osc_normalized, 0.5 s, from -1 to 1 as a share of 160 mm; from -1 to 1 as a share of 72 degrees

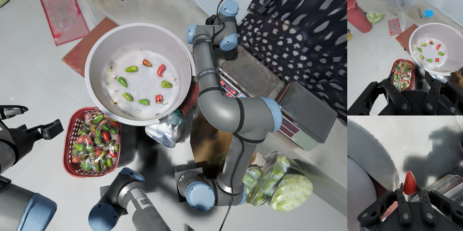R 762 -449 117, -1 0 -100, 2 -100 0, 40. L 370 273 473, 48 4 -87, 2 -100 -4, 87. Camera 251 -68 987, 16 -11 -98, -17 -98 8

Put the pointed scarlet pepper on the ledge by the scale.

[0.019, -0.093, -0.436, 0.000, 0.000, 0.000, 0.99, 0.000, 0.000, 0.000, 0.000, 0.000, 0.000, -1.00]
